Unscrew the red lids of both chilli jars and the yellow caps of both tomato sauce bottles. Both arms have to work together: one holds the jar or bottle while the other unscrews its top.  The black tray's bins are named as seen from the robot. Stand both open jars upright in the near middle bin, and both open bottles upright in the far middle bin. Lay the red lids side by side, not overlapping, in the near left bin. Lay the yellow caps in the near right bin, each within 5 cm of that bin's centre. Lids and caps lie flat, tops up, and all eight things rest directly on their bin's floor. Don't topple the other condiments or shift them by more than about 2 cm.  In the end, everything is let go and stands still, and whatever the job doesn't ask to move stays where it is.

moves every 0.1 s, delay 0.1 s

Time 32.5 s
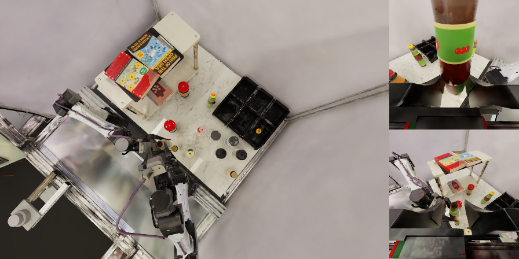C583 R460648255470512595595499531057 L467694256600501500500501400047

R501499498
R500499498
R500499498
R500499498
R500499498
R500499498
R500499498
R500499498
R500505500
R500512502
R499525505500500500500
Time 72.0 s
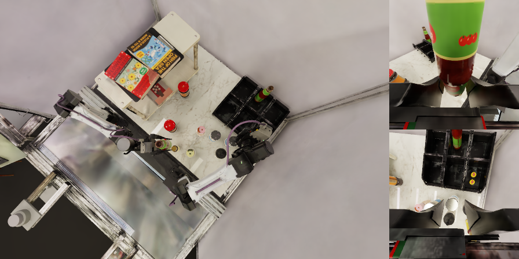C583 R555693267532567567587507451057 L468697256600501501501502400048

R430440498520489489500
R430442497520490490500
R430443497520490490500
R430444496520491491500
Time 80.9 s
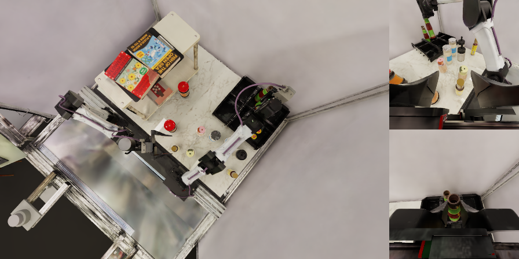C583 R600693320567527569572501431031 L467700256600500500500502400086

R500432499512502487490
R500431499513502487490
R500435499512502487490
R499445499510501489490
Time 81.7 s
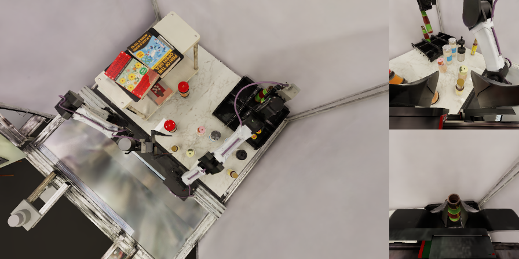C583 R601680321570514570571500429031 L467700256600500500500502400086

R497489496
R498493497
hold
R501506500
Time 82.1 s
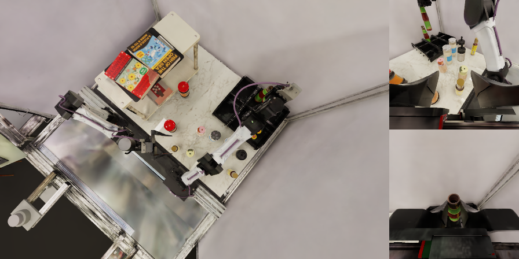C583 R600674320570510570571500429031 L467700256600500500500502400086

R502511501
R502513501
R502512501
R501512501
R501512502
R501512502
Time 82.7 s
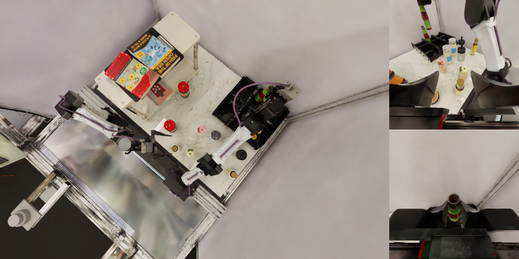C583 R600674320570510570571500429031 L467700256600500500500502400086

R501510502
R501509501
R501509501
R502512502499500500490
R502513502501500498490
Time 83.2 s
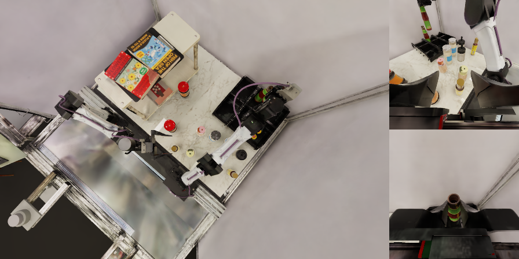C583 R600675320570511570571500429031 L467700256600500500500502400086

R502530502
R502538500502500497490
R499537498503500496490
R499527498504500494490
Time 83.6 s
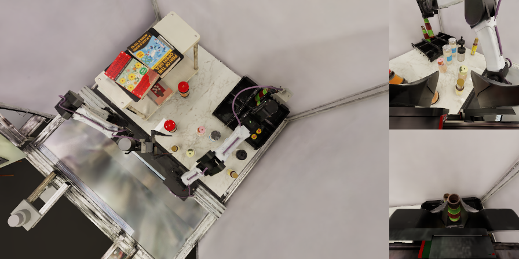C583 R600700320569521569571501429031 L467700256600500500500502400086

R499511499507500492490
R501501500508500491490
R502496501508500491490
R502497501506499492490
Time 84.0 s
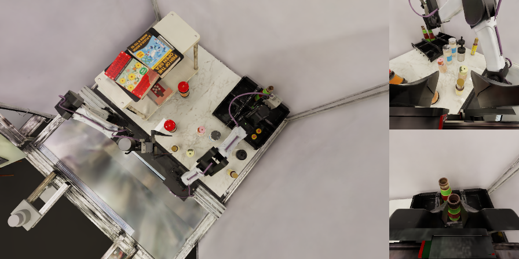C583 R599714319569522569571501429031 L467700256600500500500502400086

R502497501505499493490
R502501501504499494490
R502505500502500496490
R502510500500500498490
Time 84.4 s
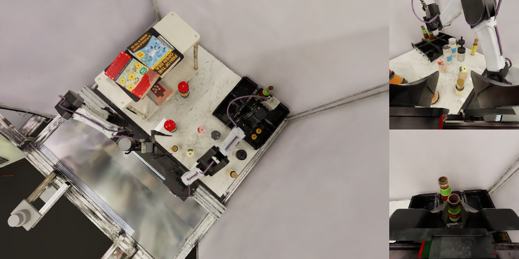C583 R599714319570516570571501429031 L467700256600500500500502400086

R502510500
R502510500
R501510500
R501510500
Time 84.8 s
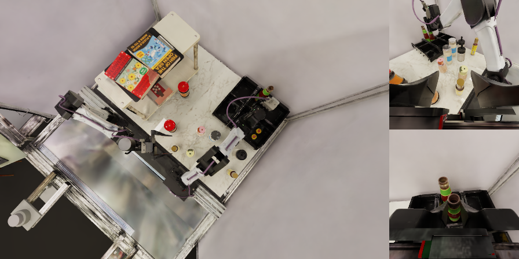C583 R599714319570515570571501429031 L467700256600500500500502400086

R501509500498500500527 L494500496499501499500
R502509500498500501527 L487501492499502498500
R501510500498500501523 L470501480499506495500
R499519499495500505500 L455497469498509491500
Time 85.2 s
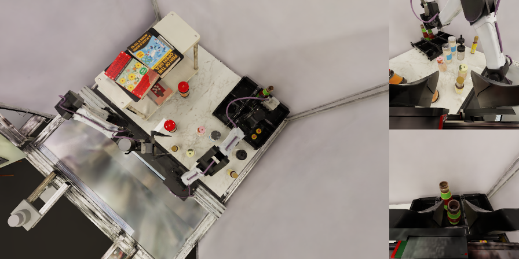C583 R600710320571508570571500429057 L464704254600502497497504400086

R495516494494500506500 L445490464496511487500
R491510490494500506500 L444483465494510484500
R481497483493499506529 L453480474494507485500
R471485475493498506529 L461480480493504486500
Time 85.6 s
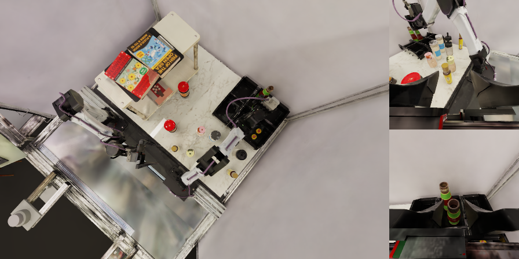C583 R599712319571510570571500429065 L446707240598494481481505402086

R453480472491494506520 L475481490494501489500
R438480473490490505500 L484486495495500492500
R422493474486485507500 L493492499497499495500
R413509476482482509500 L497497500499498497500
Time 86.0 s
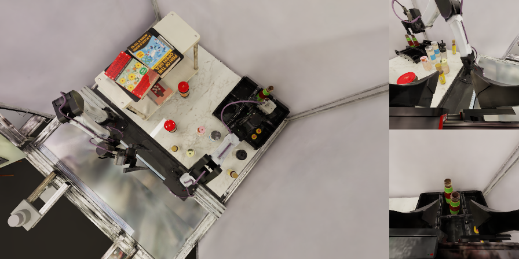C583 R586700310567513573574497433085 L439702237596484479479501402086

R404519480479480510500
R401524479477479511500
R401526476476479511500
R402527473476479511500
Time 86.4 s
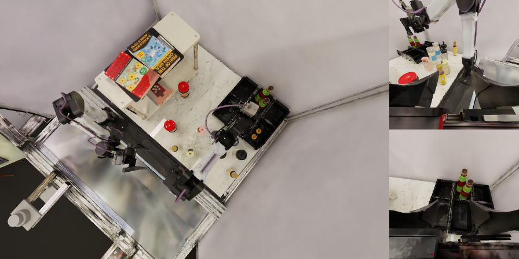C583 R559697305552525582585491449085 L439701237596482481480501402086

R402531470475480511500 L500502499
R402535468474480512500
R402537466473480512500
R403539464472481512500
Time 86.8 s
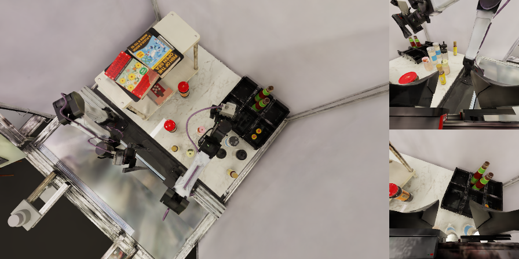C583 R532696300534538586594487468085 L439702237597482481481502402086

R404540462472481511500
R405540459471482510500
R408539457470483509500
R411538455470485508500
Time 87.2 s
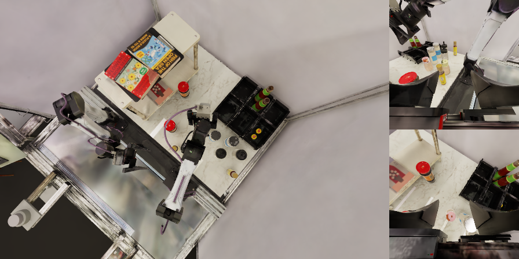C583 R502698295511553584599489493085 L439702237597482481481502402086

R415534454470486507500
R419526454472488506500
R430521459476491505500
R440521464478493504500
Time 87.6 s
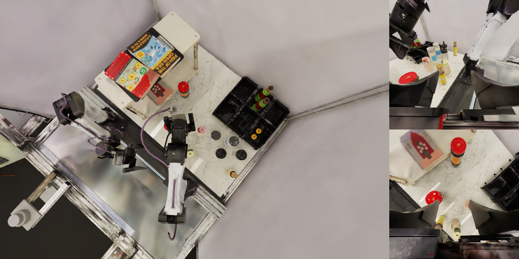C583 R473703287491568573598495517085 L439702237597482481481502402086

R461533475481498502500
R476542485483501501500
R491542492486504499500
R498541494488504499500
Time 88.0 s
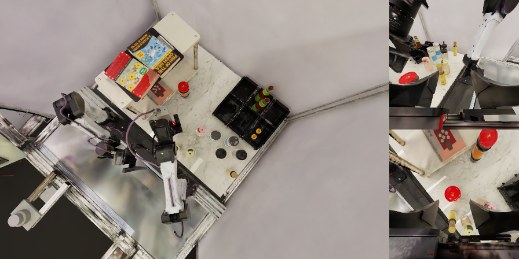C583 R461707284484573566597499524085 L439702237597482481481502402086

R501531493490504499500
R502522492492503499500
R502518491493503499500
R502518489492502498500
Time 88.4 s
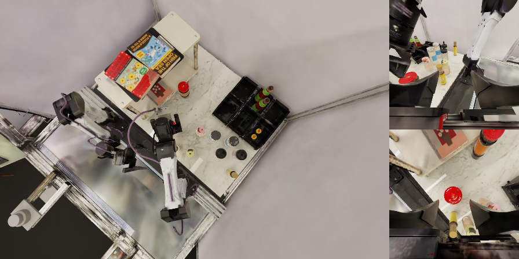C583 R460711286485574565598500522085 L439702237597482481481502402086

R503519488491502498500
R503519487491502498500
R502518488491502498500
R502515489492502498500
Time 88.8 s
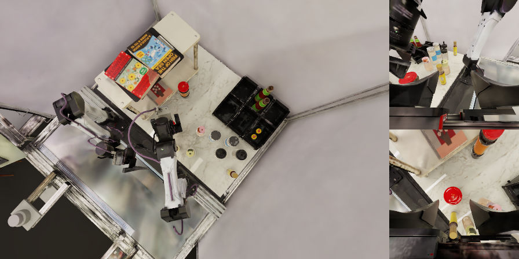C583 R461713285486576564598500521085 L439702237597482481481502402086

R501509492495501499500
R501504495
R501501497
hold
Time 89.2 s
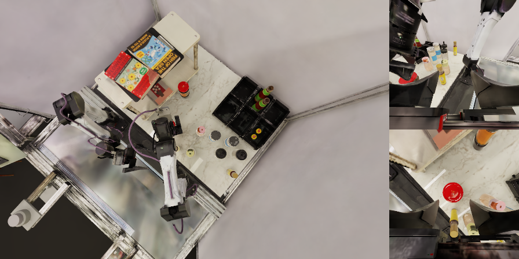C583 R461717282488580559598500520085 L439702237597482481481502402086

R500497501
R500497501
R500497501
R500497501
R500497501
R500497501
R500497501
R500498501
R500498501
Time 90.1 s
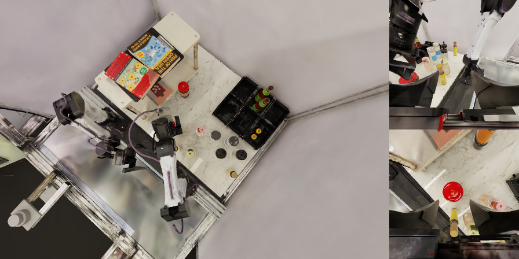C583 R461716282488579559598500520085 L439702237597482481481502402086

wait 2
R497508506
R494516511
R493530517
R492542522
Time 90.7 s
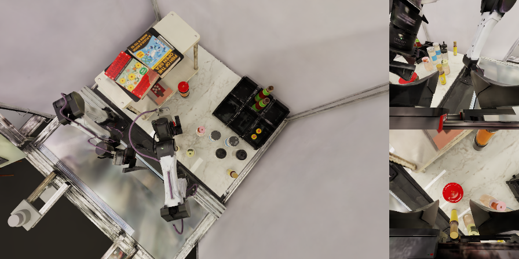C583 R461718283488579560598500520085 L439702237597482481481502402086

R493540521
R495530519
R496513515503500500500
R496504512503500500500
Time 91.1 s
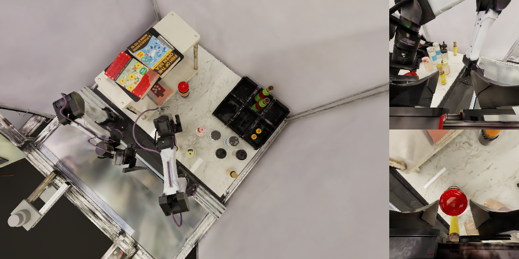C583 R459729287488580558598500520085 L439702237597482481481502402086

R497503508502500500460
R498505505500500500460
R498505504500500500471
R498505503500500499479
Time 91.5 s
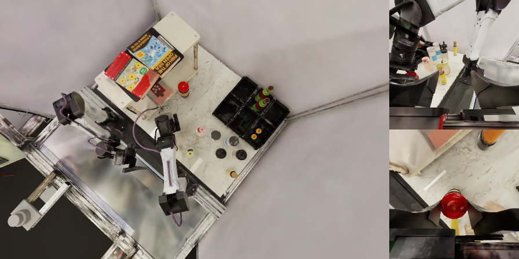C583 R459729289487579560598501520067 L439702237597482481481502402086

R499505503500500499479
R499505503499500500478
R499497504500500500490
R499489504501500500490
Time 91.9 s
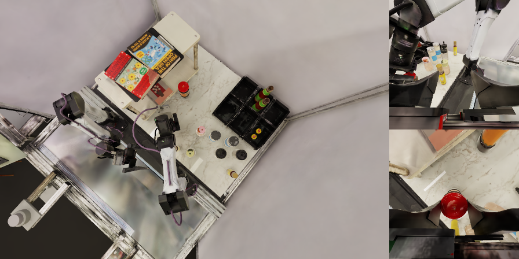C583 R459729290487578561598500520067 L439702237597482481481502402086

R499467504502500501490
R499445505
R499419504504500501490
R498398507507500502490
